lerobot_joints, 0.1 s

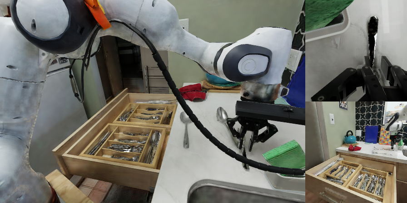R joints -22 28 -25 -92 9 113 -61, 474 -458 35, -10 0 -99, -20 98 2, 24. Camera 6 -451 398, 72 55 -43, 57 -82 -8
{"j1.pos": -22.0, "j2.pos": 28.0, "j3.pos": -25.2, "j4.pos": -91.5, "j5.pos": 9.3, "j6.pos": 113.1, "j7.pos": -60.9, "grip.pos": 27}

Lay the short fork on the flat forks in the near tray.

{"j1.pos": -21.7, "j2.pos": 28.3, "j3.pos": -25.1, "j4.pos": -94.3, "j5.pos": 9.8, "j6.pos": 117.5, "j7.pos": -60.8, "grip.pos": 27}
